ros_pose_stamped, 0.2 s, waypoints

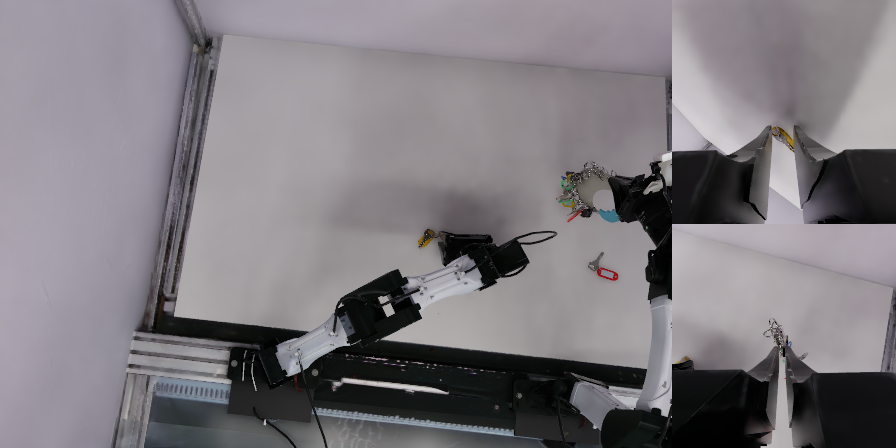R 403 -306 301, 87 33 -36, 35 -94 -1, 2. L 324 -42 18, 54 8 -83, -83 -5 -55, 18. Camera 11 173 1369, 23 3 -97, 11 -99 0
right_pose: {position: {x: 0.4035, y: -0.3061, z: 0.3012}, orientation: {x: -0.813, y: -0.144, z: -0.554, w: 0.105}}
right_gripper: {position: 0.0017}
left_pose: {position: {x: 0.3235, y: -0.0422, z: 0.0176}, orientation: {x: -0.702, y: 0.651, z: -0.180, w: 0.224}}
left_gripper: {position: 0.0182}

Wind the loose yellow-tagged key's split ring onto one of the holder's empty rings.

right_pose: {position: {x: 0.4034, y: -0.3061, z: 0.3011}, orientation: {x: -0.813, y: -0.144, z: -0.554, w: 0.105}}
right_gripper: {position: 0.0000}
left_pose: {position: {x: 0.3235, y: -0.0421, z: 0.0174}, orientation: {x: -0.702, y: 0.651, z: -0.180, w: 0.224}}
left_gripper: {position: 0.0187}
